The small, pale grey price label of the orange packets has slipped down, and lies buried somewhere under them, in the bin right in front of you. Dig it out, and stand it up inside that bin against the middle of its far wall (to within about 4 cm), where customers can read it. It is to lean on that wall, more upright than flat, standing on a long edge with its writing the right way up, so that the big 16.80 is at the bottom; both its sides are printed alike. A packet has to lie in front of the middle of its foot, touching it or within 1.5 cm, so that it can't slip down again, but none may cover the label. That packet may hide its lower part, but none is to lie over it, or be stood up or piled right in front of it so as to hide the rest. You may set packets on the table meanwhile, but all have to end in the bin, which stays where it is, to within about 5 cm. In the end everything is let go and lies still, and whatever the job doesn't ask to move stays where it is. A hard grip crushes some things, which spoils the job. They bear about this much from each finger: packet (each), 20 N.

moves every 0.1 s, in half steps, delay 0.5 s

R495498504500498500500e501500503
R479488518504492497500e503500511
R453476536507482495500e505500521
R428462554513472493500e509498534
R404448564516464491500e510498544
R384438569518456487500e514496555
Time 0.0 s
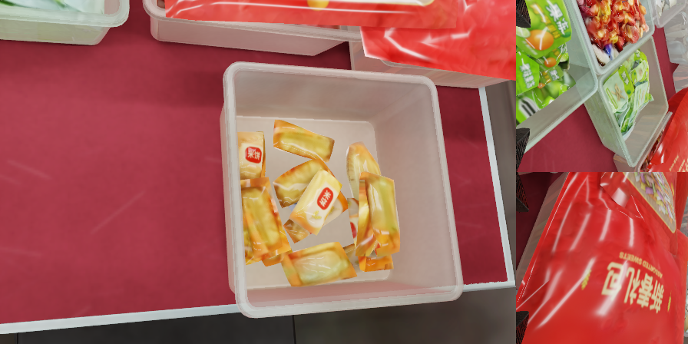C567 R657624314465560572590501543093e627614212 L415621273539557573588499453092e461602182

R364430568520448484500e516492563
R347424561524444481500e516488568
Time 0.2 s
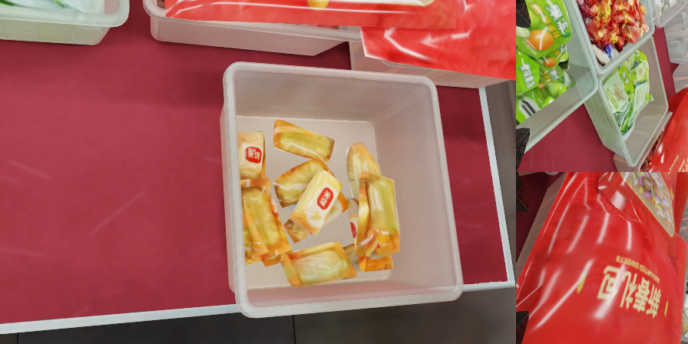C567 R655623316463559571589500546093e627614213 L415621273539557573588499453092e461602182

R333424549526440477500e514484571
R325426531526436473500e517480575
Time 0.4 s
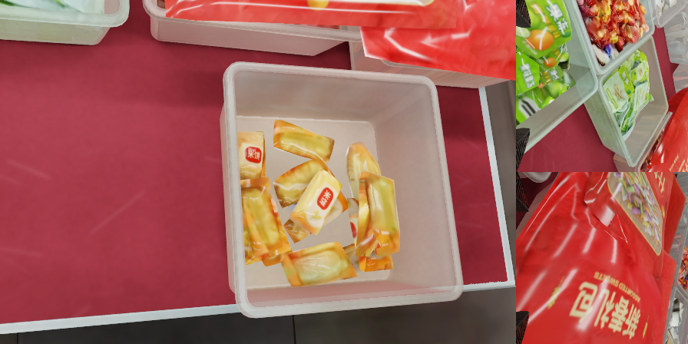C567 R647619322457557570583495555093e628614216 L415621273539557573588499453092e461602182

R320432510528432469500e518474577
R323442491529432468500e518470577
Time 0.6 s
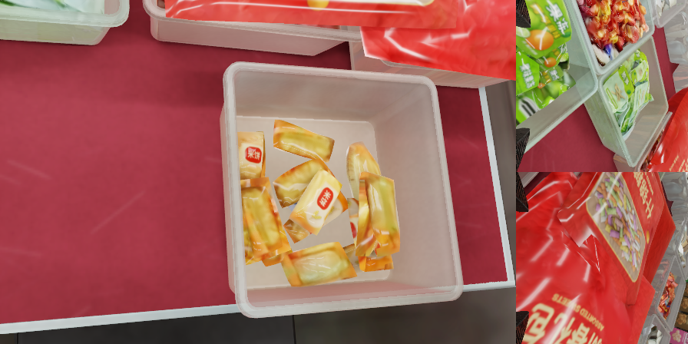C567 R635612328449555566573487568093e629613221 L415621273539557573588499453092e461602182

R332458471528432465500e517464575
R344476453526430460500e519460574
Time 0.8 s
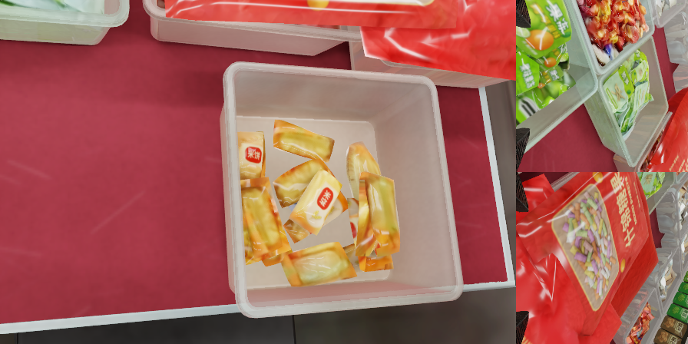C567 R619605334440554559557476579093e631612228 L415621273539557573588499453092e461602182

R362496440525432457500e519454571
R385514431525434457500e520452565
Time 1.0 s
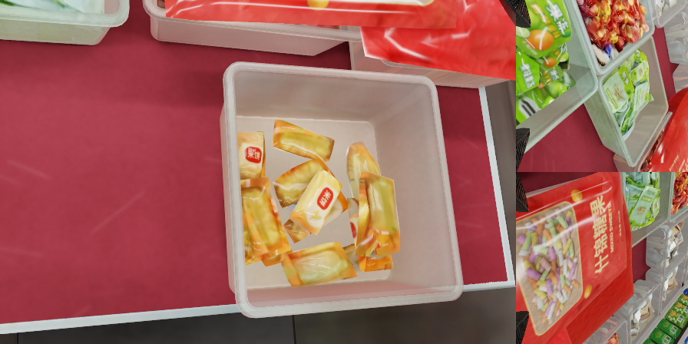C567 R602598337433555550534464587093e633610235 L415621273539557573588499453092e461602182

R409532424522436455500e520450561
R435548422518438453500e520448556
